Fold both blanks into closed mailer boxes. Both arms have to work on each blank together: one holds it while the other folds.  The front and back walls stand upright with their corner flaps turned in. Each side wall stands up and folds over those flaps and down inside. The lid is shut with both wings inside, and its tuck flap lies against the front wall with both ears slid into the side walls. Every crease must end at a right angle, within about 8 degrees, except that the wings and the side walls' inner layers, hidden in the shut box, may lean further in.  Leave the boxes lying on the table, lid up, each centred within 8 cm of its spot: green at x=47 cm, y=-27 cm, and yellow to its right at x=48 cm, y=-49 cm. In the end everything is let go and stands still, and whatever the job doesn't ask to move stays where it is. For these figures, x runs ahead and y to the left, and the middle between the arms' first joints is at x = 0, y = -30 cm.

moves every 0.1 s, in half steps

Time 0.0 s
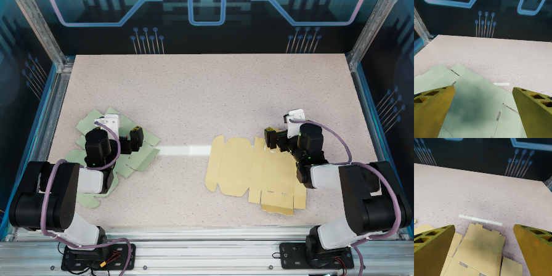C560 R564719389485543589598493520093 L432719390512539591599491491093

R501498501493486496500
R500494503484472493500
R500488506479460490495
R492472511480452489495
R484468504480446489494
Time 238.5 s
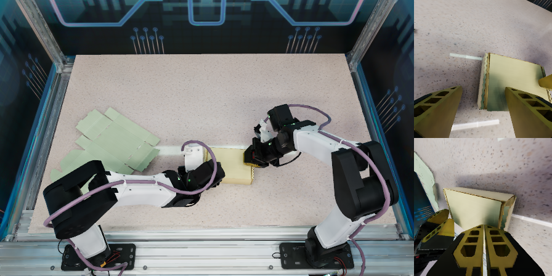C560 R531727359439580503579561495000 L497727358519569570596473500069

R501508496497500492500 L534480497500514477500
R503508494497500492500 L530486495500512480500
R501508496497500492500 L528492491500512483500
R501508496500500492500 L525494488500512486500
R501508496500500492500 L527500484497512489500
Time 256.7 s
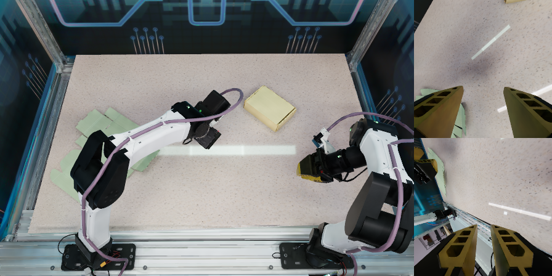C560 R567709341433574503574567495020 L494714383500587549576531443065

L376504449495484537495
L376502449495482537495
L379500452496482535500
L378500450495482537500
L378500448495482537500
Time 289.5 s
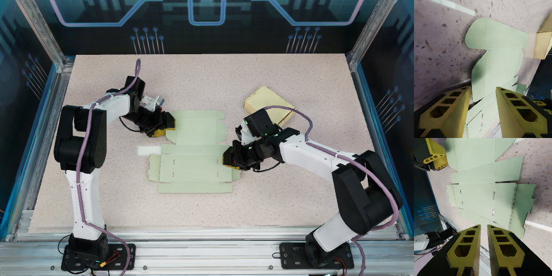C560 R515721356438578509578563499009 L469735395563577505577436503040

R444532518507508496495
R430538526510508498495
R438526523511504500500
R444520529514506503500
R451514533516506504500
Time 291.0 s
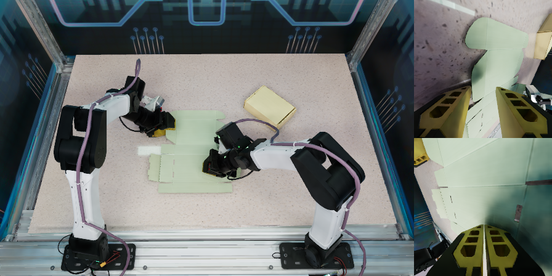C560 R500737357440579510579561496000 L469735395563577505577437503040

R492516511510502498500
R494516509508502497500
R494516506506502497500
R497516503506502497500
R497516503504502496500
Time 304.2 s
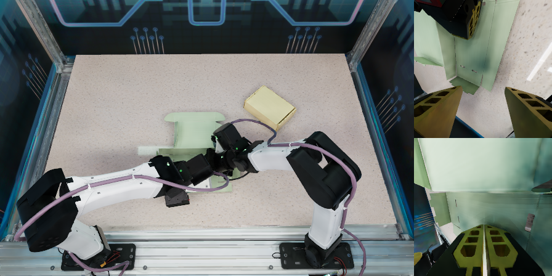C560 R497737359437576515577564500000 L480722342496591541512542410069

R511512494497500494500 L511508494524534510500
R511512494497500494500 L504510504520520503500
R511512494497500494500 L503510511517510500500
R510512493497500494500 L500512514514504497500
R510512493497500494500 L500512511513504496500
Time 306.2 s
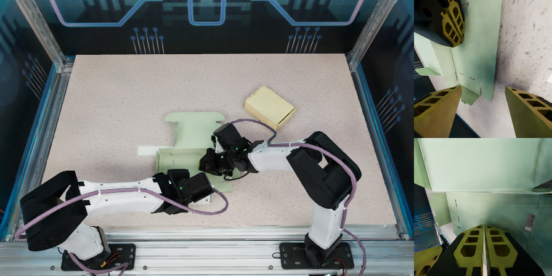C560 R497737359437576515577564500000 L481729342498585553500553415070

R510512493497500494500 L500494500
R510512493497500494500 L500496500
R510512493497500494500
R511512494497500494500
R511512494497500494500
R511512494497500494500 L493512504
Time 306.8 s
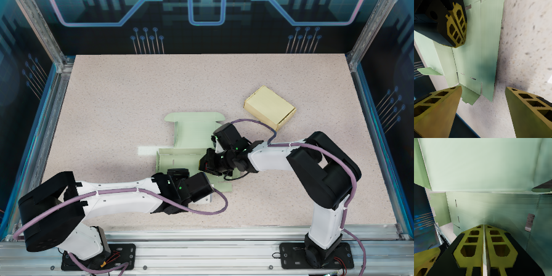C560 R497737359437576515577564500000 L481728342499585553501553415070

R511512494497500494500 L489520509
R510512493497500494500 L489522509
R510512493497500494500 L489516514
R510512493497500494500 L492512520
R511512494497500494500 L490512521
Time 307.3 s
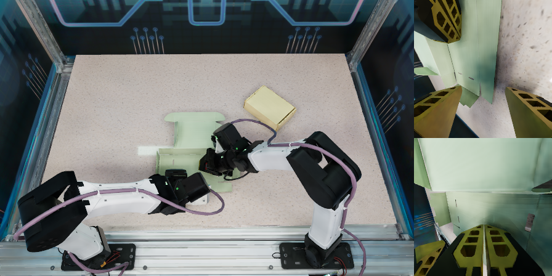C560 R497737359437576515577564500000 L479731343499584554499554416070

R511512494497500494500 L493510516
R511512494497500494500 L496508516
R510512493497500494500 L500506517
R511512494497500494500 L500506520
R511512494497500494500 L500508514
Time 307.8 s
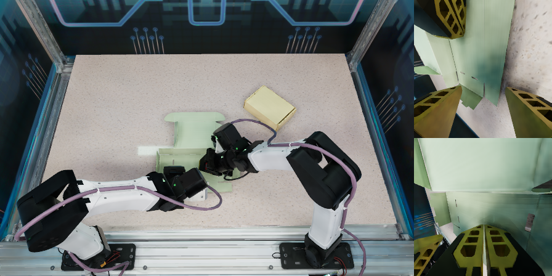C560 R497737359437576515577564500000 L478731346499584555499555416070

R511512494497500494500 L503508508
R510512493497500494500 L504508504494500497500
R510512493497500494500 L503510503493498499500
R510512493497500494500 L503510503493498499500
R511512494497500494500 L503510503494498497500
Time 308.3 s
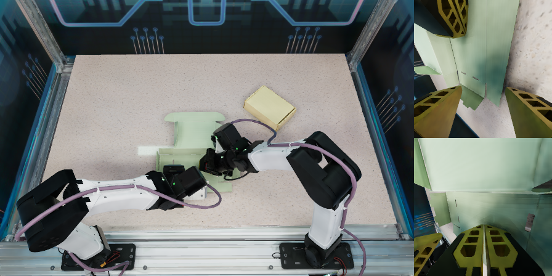C560 R497737359437576515577564500000 L477731346499584554499554416070

R511512494497500494500 L504508501494498497500
R511512494497500494500 L507506501
R510512493497500494500 L507502501
R510512493497500494500 L506498503
R510512493497500494500 L507494504
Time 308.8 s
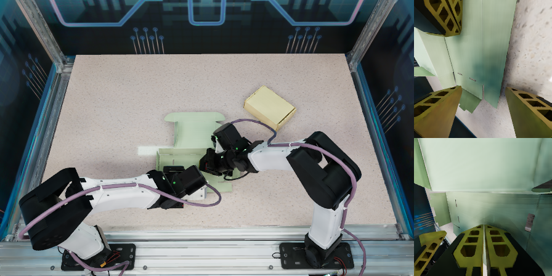C560 R497737359437576515577564500000 L477733346498585552500552415070

R511512494497500494500 L507494504
R511512494497500494500 L506494503
R511512494497500494500 L503496503
R511512494497500494500
R510512493497500494500
R510512493497500494500 L499498510500500497500
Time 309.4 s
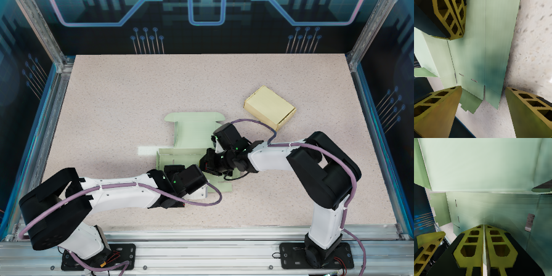C560 R497737359437576515577564500000 L478732347499585552500552415070

R510512493497500494500 L496498518501500493500
R511512494497500494500 L497496520497500486495
R511512494497500494500 L497496514493502479495
R511512494497500494500 L500494508484506473494
R510512493497500494500 L499494504477508472494
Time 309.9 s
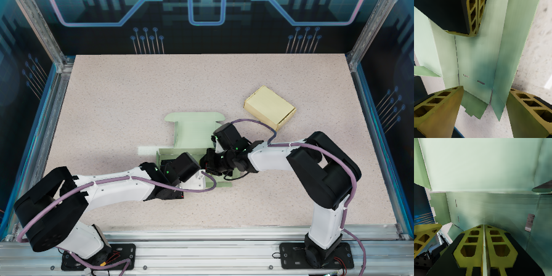C560 R497737359437576515577564500000 L477731352507587549508548413063

R510512493497500494500 L501502496467512473494
R510512493497500494500 L504510487459514476494
R511512494497500494500 L511510480455518478494
R511512494497500494500 L514512474450520479494
R511512494497500494500 L510520465450520488494
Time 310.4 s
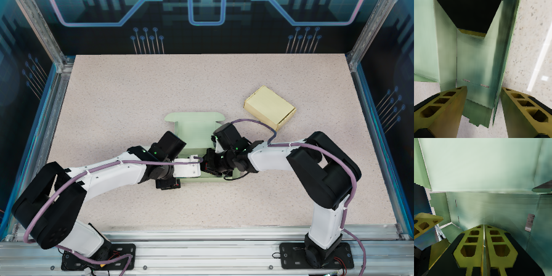C560 R497737359437576515577564500000 L477731355521593530511528405052

R510512493497500494500 L505522455450520493494
R510512493497500494500 L504518453458518498494
R510512493496500493500 L501514456462516499494
R511512494497500494500 L495512459469512500494
R511512494497500494500 L493510462473510502494
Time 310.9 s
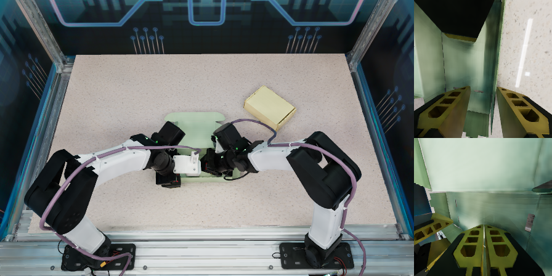C560 R497737359437576515577564500000 L479733354526596512505511401041

R511512494497500494500 L493508465479508502494
R510512493497500494500 L493508468483506503494
R510512493497500494500 L493508470486504503494
R511512494497500494500 L493508473487504502494
R511512494497500494500 L494506477489504503494
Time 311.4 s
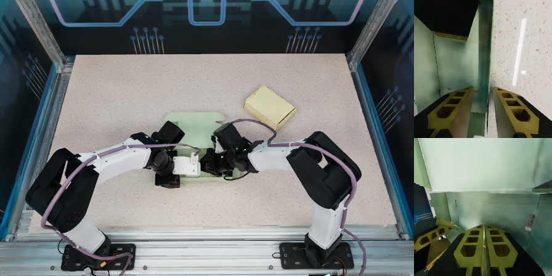C560 R497737359437576515577564500000 L478734351526596507503506400030

R511512494496500493500 L496506484493502501494
R510512493497500494500 L496504490496500501494
R510512493497500494500 L499500496497500500494
R511512494497500494500 L500500497500500500494
R511512494497500494500 L500500500500500500494
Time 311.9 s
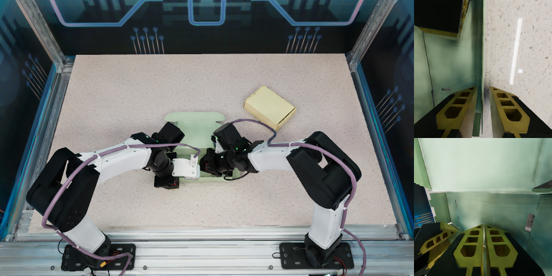C560 R497737359437576515577564500000 L478734349525597503502503400019

R511512494497500494500 L500500500500500500494
R510512493497500494500 L500500500500500500494
R510512493497500494500 L501500501500500500494
R510512493497500494500 L500500500500500500495
R511512494497500494500 L499500501500500500495
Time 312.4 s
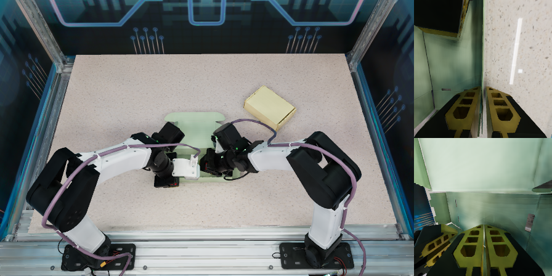C560 R497737359437576515577564500000 L478734349525597503502503400008

R511512494497500494500 L500500500500500500495
R511512494497500494500
R510512493497500494500
R510512493497500494500
R511512494497500494500
R511512494497500494500
R511512494497500494500
R510512493497500494500
R510512493497500494500
R510512493497500494500
R511512494497500494500
R511512494497500494500
R511512494497500494500
R510512493497500494500
R510512493497500494500
R510512493497500494500
R511512494497500494500
R511512494497500494500
R511512494497500494500 L500500500500500500514
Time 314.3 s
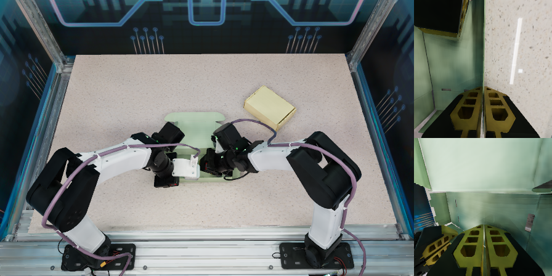C560 R497737359437576515577564500000 L478734349525597503501503400001

R510512493497500494500 L501500501500500500514
R510512493497500494500 L500500500500500500509
R511512494497500494500
R511512494497500494500
R511512494497500494500
R510512493497500494500 L500478500
R510512493497500494500 L500458497
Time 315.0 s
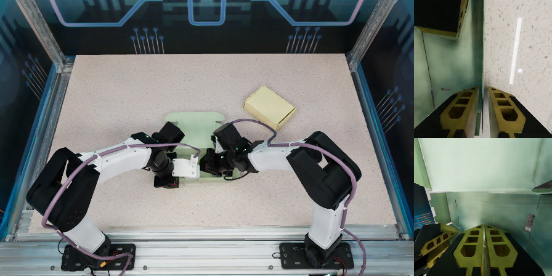C560 R497737359437576515577564500000 L478734349525597503501502400014

R510512493497500494500 L499430499501500499513
R511512494496500493500 L499410499504500499513
R511512494497500494500 L489424497501482499509
R511512494497500494500 L482448496500466500500
R510512493496500493500 L470476493497454503500
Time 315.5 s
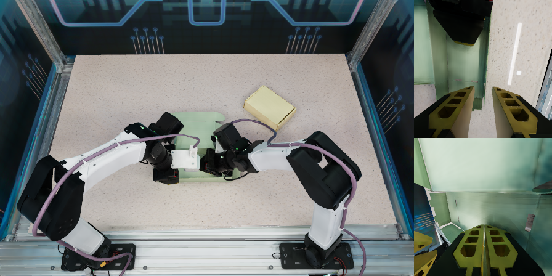C560 R497737359437576515577564500000 L478723350526596505507503400029

R510512493497500494500 L466486498496446504500
R511512494497500494500 L462488502499442504500
R511512494497500494500 L459490502500440506500
R511512494497500494500 L456494502500438508505
R510512493497500494500 L456496502500438508505
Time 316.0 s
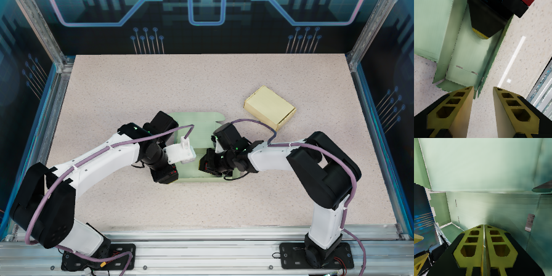C560 R497737359437576515577564500000 L475720350525597508537499407031

R510512493497500494500 L455496503500438508500
R510512493496500493500 L453496502500438508500
R511512494497500494500 L453494502500438508500
R511512494497500494500 L453494502502436510500
R511512494497500494500 L455500506502436510505
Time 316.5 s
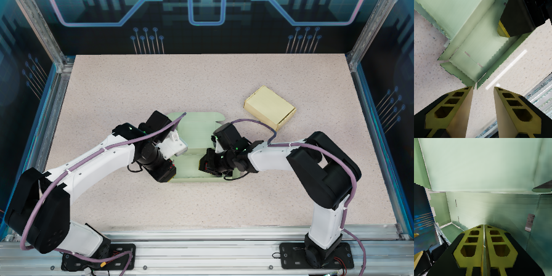C560 R497737359437576515577564500000 L470719351520597512567496426033

R511512494497500494500 L458506509502436510505
R510512493497500494500 L461510515502438510500
R510512493497500494500 L462514516502438510500
R510512493497500494500 L461518517500438511500
R511512494496500493500 L462520519500436511500
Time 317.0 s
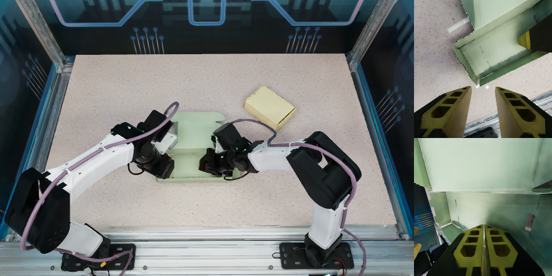C560 R497737359437576515577564500000 L465719353513598515590495457038

R511512494497500494500 L462522522500436511500
R511512494497500494500 L463518523500438511500
R510512493497500494500 L466516526503438511506
R510512493497500494500 L468512527503438511506
R511512494497500494500 L472516526507454510500
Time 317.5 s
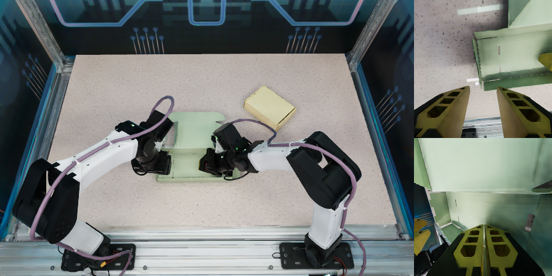C560 R497737359437576515577564500000 L461724355505599513599496491043

R511512494497500494500 L476516524509470508500
R511512494497500494500 L480520523509484508500
R510512493497500494500 L482524519509490508500
R510512493497500494500 L483522517510494510500
R510512493497500494500 L482522516511496508500
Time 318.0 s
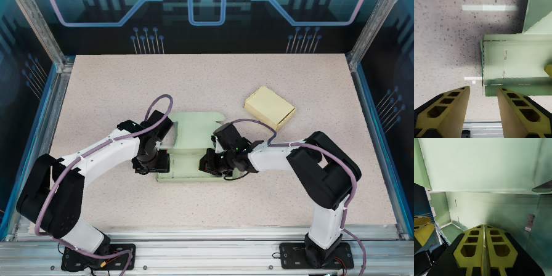C560 R497737359437576515577564500000 L460726356503599512600497499043

R511512494497500494500 L479524513511496508500
R511512494497500494500 L477528512509496508500
R511512494497500494500 L479526513509496508500
R510512493497500494500 L480518514509498508500
R510512493497500494500 L483514514509498508500
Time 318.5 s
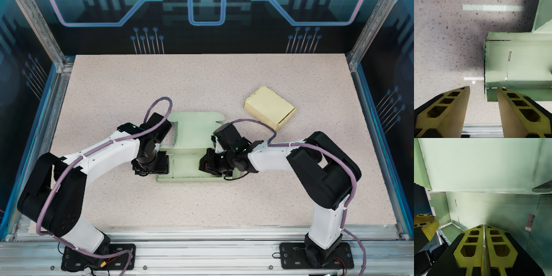C560 R497737359437576515577564500000 L459729356503599512600497500043

R511512494496500493500 L483512511509498508500
R511512494497500494500 L483512511509498508500
R511512494497500494500 L483510511509498508500
R510512493497500494500 L485508510509498508500
R510512493497500494500 L490504507506500506500
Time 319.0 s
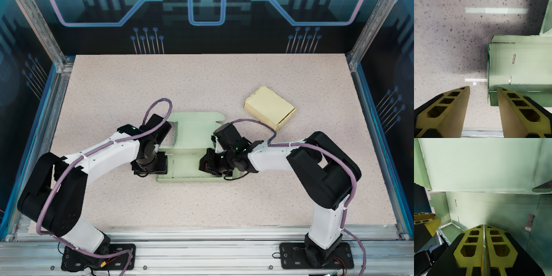C560 R497737359437576515577564500000 L458730357501599514600499501043

R510512493497500494500 L494502506
R511512494496500493500
R511512494496500493500
R511512494497500494500
R511512494497500494500
R510512493497500494500
R510512493497500494500
R510512493497500494500 L491502497
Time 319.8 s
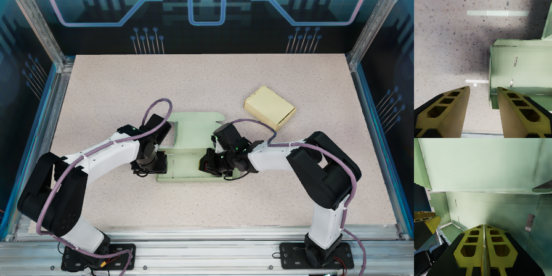C560 R497737359437576515577564500000 L457730357499599516600501501043

R511512494497500494500 L484502496
R511512494496500493500 L480502497
R511512494497500494500 L483498500
R511512494497500494500 L492492503
R511512494497500494500 L494492503504502496500
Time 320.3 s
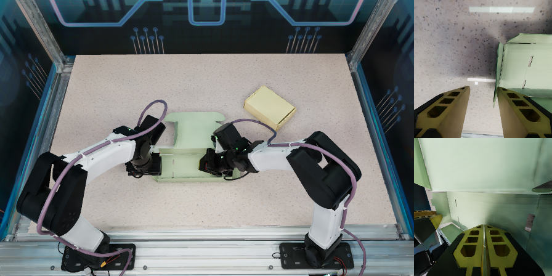C560 R497737359437576515577564500000 L453732357497599514600503502043

R510512493496500493500 L496490504506504494500
R510512493496500493500 L497490503506502494500
R510512493497500494500 L497488506506502494500
R511512494497500494500 L500488506506502494500
R511512494497500494500 L500490506506502494500
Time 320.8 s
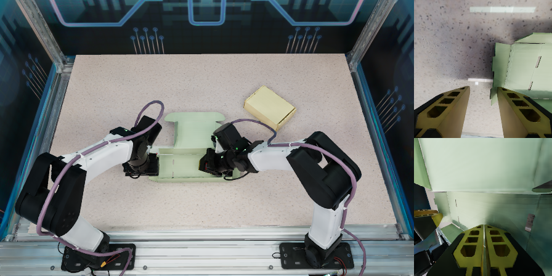C560 R497737359437576515577564500000 L450733357496599514600503502043

R511512494497500494500 L500490503506502494500
R510512493497500494500 L503488503506504494500
R510512493497500494500 L507486504506502494500
R510512493497500494500 L509484506506502494500
R511512494496500493500 L509484506506502494500
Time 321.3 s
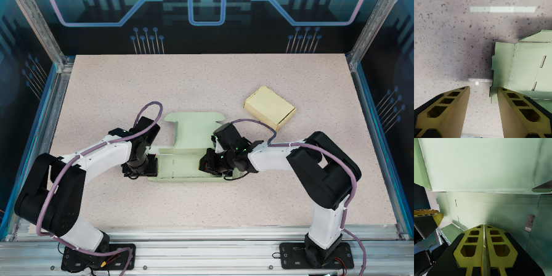C560 R497737359437576515577564500000 L449734356496599514600503502043

R511512494496500493500 L509484506506502494500
R511512494497500494500 L509486506506502494500
R511512494497500494500 L509492503
R510512493497500494500 L506498500
R510512493497500494500 L504500499
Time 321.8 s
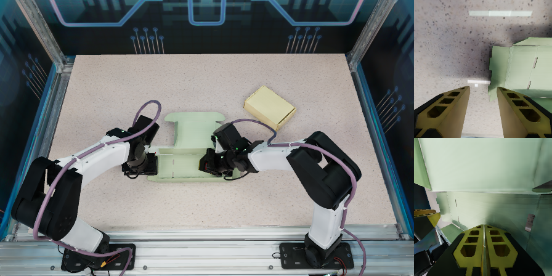C560 R497737359437576515577564500000 L450732357498599517600502501043

R510512493497500494500 L504500499
R511512494497500494500
R511512494497500494500
R511512494497500494500
R511512494497500494500
R510512493497500494500 L507474496500500494500
R510512493496500493500 L513448490500500489500
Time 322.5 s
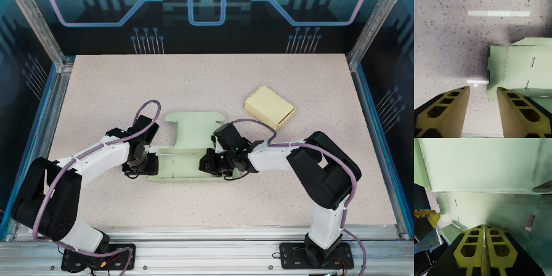C560 R497737359437576515577564500000 L451731357500598518600500501043

R510512493497500494500 L535444473500500477517
R511512494497500494500 L555450456500500469517
R511512494497500494500 L549470458497498475509
R511512494496500493500 L556484446493498470513
R510512493496500493500 L559494437491496469512
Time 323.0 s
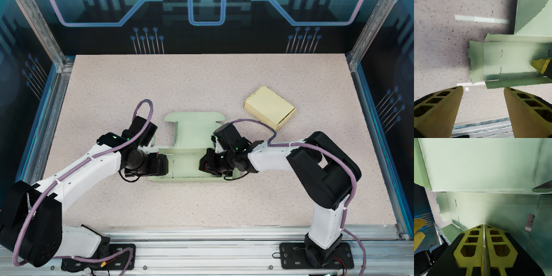C560 R497737359437576515577564500000 L459723352517596521598483499069

R510512493497500494500 L549498444491496475506
R511512494497500494500 L560488453497494469513
R511512494497500494500 L565484463500492466513
R511512494497500494500 L559486465500494469507
R510512493497500494500 L552504481504492479500
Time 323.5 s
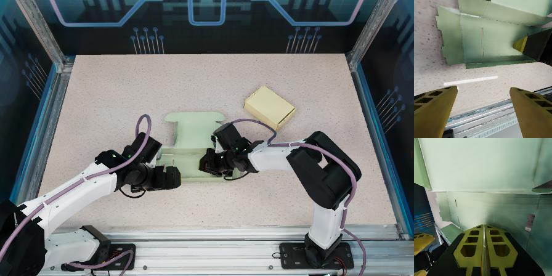C560 R497737359437576515577564500000 L467721342532593520595468499084

R510512493497500494500 L545518500508490489500
R510512493496500493500 L538530507510490496500
R511512494497500494500 L530528515513488498500
R511512494497500494500 L523526522513486501500
R511512494497500494500 L517520522513486501500
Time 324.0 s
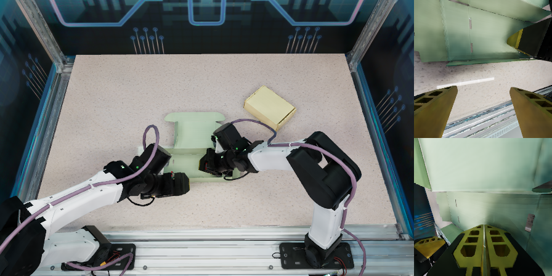C560 R497737359437576515577564500000 L474726339536590524593463499084

R510512493496500493500 L512516525511488503500
R510512493497500494500 L509516528513488504500
R511512494497500494500 L506518528513490504500
R511512494496500493500 L506520528513490507500
R511512494497500494500 L503516525511490506500
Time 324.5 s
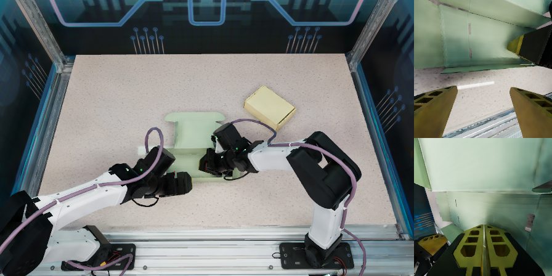C560 R497737359437576515577564500000 L475728342535589529593464500084

R510512493497500494500 L504512521510492504500
R510512493497500494500 L503508517509492503500
R510512493497500494500 L502508513506494503500
R511512494496500493500 L502508513504494504500
R511512494496500493500 L500508511504494504500
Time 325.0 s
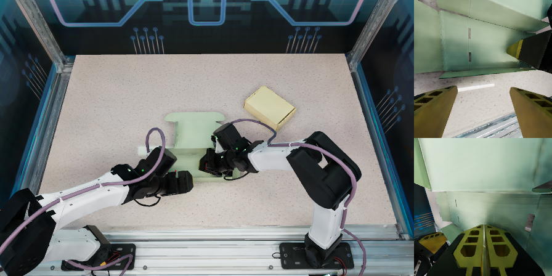C560 R497737359437576515577564500000 L476728343534588532593464500084

R511512494497500494500 L500506508503496503500
R511512494497500494500 L500502506
R511512494497500494500 L499500504
R510512493496500493500
R510512493496500493500
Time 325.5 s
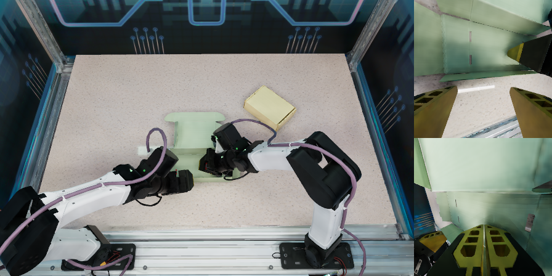C560 R497737359437576515577564500000 L476729344533588534594465501084

R510512493497500494500
R511512494497500494500
R511512494496500493500
R511512494497500494500 L500502514
R511512494497500494500 L500502528499498501500
R510512493497500494500 L502498541496500499500
R510512493497500494500 L506484557496504493500
R510512493497500494500 L518468562490510485495
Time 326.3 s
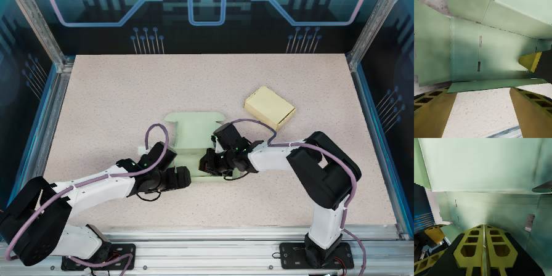C560 R497737359437576515577564500000 L473732349529591531594468506084

R511512494496500493500 L525466552484516482495
R511512494496500493500 L523472537480520483494
R511512494494500494500 L523480514474522486495
R510512493494500494500 L521486501472522489500
R510512493496500493500 L521486498470522490500
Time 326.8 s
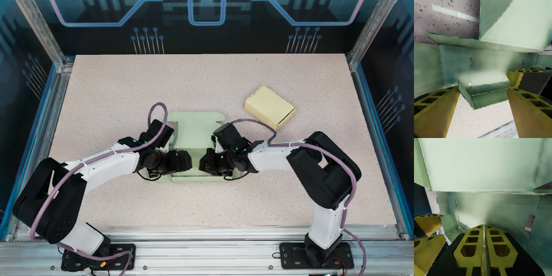C560 R497737359437576515577564500000 L476730358536591523593462505075

R510512490496500493500 L518486496473520490500
R510512493496500493500 L516486496480516492500
R511512494496500493500 L515486493484512493500
R511512494494500494500 L514486491487508493500
R510512493494500494500 L513484496490506493500
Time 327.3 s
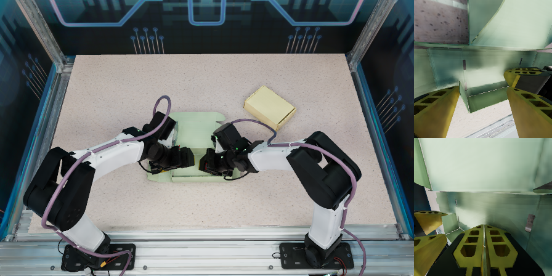C560 R497737359437576515577564500000 L478730360538592513592461503075

R510512493496500493500 L511484494491506494500
R510512490496500493500 L510484496491506494500
R510512493496500493500 L510484496491506494500
R511512494494500494500 L508484494491506494500
R511512494496500493500 L507484493494506494500
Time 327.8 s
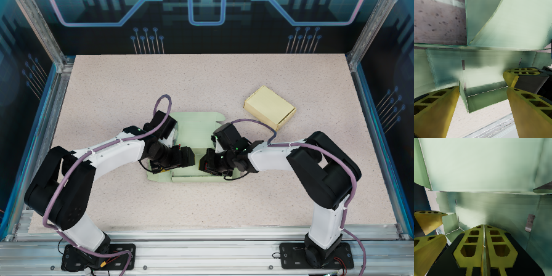C560 R497737359437576515577564500000 L478730360538592512592461503075

R510512493496500493500 L507484493494506494500
R508512491494500494500 L506488494494504494500
R510512493494500494500 L504490496496502496500
R510512493496500493500 L501496499
R510512493496500493500
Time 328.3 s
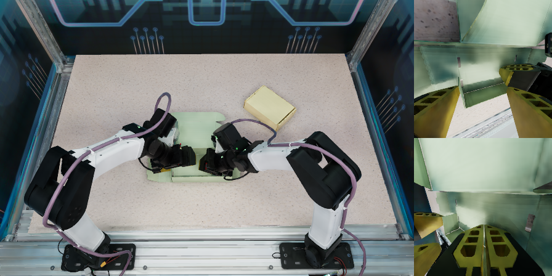C560 R497737359437576515577564500000 L480728359541591508591459502075

R511512491494500494500
R511512494497500494500
R510512493496500493500
R510512493496500493500
R510512493496500493500 L501500501
R511512494494500494500 L503500503
R511512494494500494500 L504500501
R510512493496500493500 L482480513
R508512491494500494500 L459460522501502501500
R508512491494500494500 L440454536501502496495
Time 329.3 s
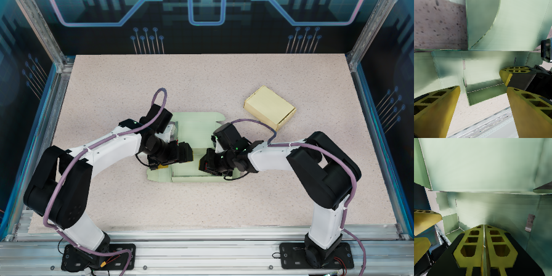C560 R497737359437576515577564500000 L476725362541591509591459504074

R510512493496500493500 L430458537500504489495
R510512493496500493500 L439470525498506484494
R510512493496500493500 L447484526498510482494
R511512494496500493500 L452496532496514479494
R511512494494500494500 L462502530494514480494
